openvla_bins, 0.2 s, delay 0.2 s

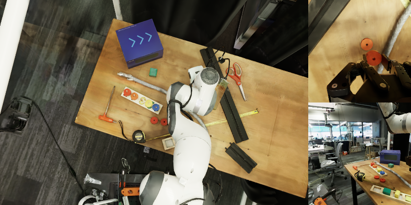R 193 -37 1319, -1 17 99, -47 87 -16, 36. Camera 1374, 0 -17 -99

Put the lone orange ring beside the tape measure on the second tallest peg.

110 128 128 128 128 128 63
